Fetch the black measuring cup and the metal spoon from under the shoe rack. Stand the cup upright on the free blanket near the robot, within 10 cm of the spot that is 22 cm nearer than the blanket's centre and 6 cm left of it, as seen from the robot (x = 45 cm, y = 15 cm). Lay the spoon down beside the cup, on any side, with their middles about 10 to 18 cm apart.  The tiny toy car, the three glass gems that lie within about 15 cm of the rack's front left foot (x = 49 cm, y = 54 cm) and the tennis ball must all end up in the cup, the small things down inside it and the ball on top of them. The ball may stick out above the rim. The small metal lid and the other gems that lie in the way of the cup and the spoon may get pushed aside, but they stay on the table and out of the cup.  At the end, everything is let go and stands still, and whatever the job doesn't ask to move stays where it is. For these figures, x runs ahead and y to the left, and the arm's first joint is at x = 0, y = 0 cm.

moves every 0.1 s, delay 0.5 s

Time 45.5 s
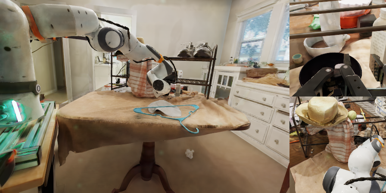C514 R562554529538526588591508458030e454477421

R502505499498501500473
R502504500498501500482
R501503500499501500491
R500503501499501500494
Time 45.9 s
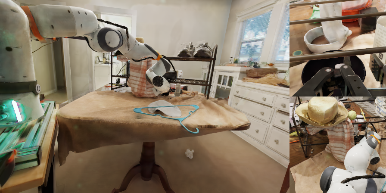C514 R561554530539531587590508457028e453478422

R499503500499501500495
R499503500499500500494
R499503500
R499503499
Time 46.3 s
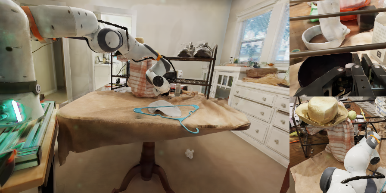C514 R562555530539532586590507456006e453478422

R499503499
R499503500
R499503500
R499503500
